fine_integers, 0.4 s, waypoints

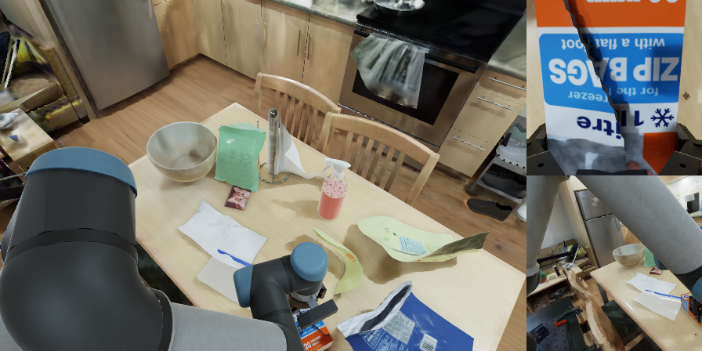R 579 -198 43, 0 0 -100, -92 39 0, 74. Camera 298 -327 917, 49 45 -75, 67 -74 0
57851,-19803,4269,17337,-26167,-53,7391

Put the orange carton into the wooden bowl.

57542,-20027,8448,17333,-26173,-31,3377
